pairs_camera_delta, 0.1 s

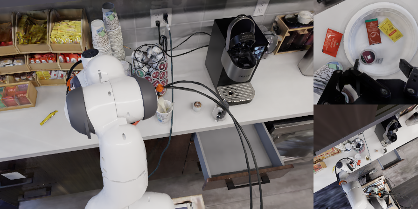R -259 -2 1197, 1 58 81, -97 -18 14, 82. Camera 1078, -1 -58 -81

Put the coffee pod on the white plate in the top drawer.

position x=+18 y=+6 z=+12 rotation rx=+0.1 ry=-0.2 rz=-0.1 grip=+1
